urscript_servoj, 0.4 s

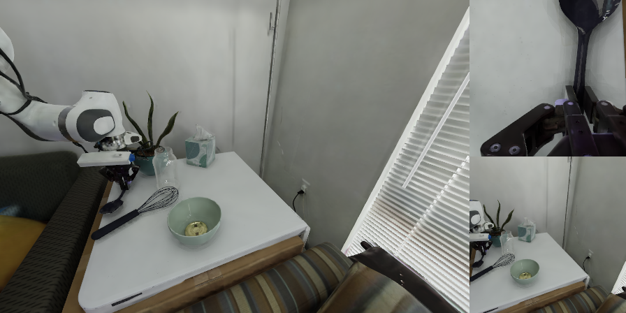R joints 22 62 5 -77 -7 139 -15, 642 322 21, 0 0 -100, -69 73 0, 14. Camera 403 -303 439, 77 46 -45, 53 -84 5
servoj([0.3919, 1.0845, 0.0933, -1.3497, -0.1147, 2.4276, -0.2558])
rq_move(214)

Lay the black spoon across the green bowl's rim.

servoj([0.3469, 0.8698, 0.1004, -1.6370, -0.1154, 2.4954, -0.2743])
rq_move(255)
